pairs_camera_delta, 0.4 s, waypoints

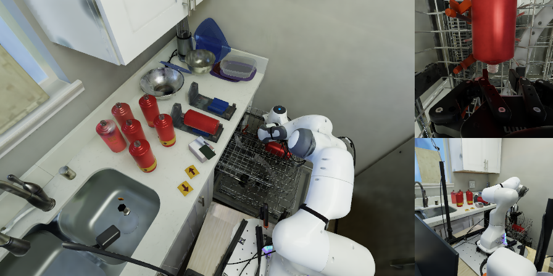R 399 16 1389, 4 49 87, -48 77 -41, 40. Camera 878, 0 -56 -83

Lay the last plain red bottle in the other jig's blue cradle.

position x=-3 y=+19 z=+51 rotation rx=+0.1 ry=-2.2 rz=+0.6 grip=-1
